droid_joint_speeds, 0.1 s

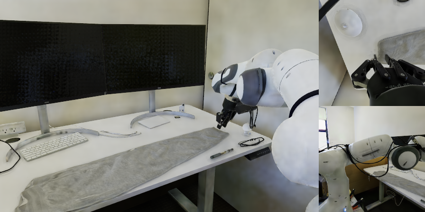R joints -35 71 0 -43 16 127 -47, 714 -460 36, 29 5 -96, -9 100 2, 38. Camera -106 410 505, 82 -48 -30, -51 -86 0

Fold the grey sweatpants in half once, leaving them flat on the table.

[-0.01, 0.05, 0.02, 0.03, 0.02, 0.04, -0.04, 0.58]
